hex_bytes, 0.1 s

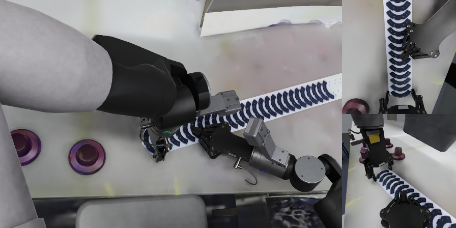R 230 695 204, -81 42 42, 46 -1 89, 0. L 122 693 177, 0 100 0, 33 0 -94, 65. Camera 706, 22 92 32, 97 -24 0

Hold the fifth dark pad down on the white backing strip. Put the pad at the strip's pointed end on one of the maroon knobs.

8047FC7FF800800800FFF800800800800800800161
